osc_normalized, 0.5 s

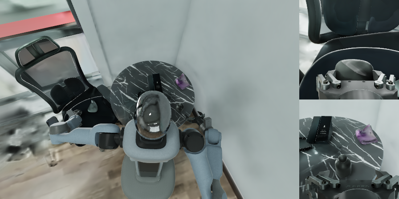R 298 -321 153, 78 25 -58, 29 -96 -1, 103. L 378 734 -138, 52 42 -75, 63 -77 1, 80. Camera -193 11 1282, 47 0 -88, 3 -100 1

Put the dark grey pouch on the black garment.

[0.000, 0.000, 0.000, 0.000, 0.000, 0.000, -1.00, -0.076, 0.153, -0.308, 0.003, -0.001, 0.102, 0.25]
